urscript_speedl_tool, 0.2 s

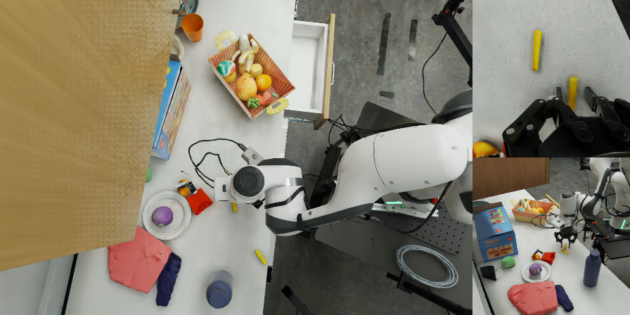R 27 984 77, 0 100 1, 73 0 -69, 42. Camera 995, 0 98 20, 100 0 0

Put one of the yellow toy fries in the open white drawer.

speedl(in_tool([0.000, 0.000, 0.000, 0.00, 0.00, 0.00]), a=5)
rq_move(133)
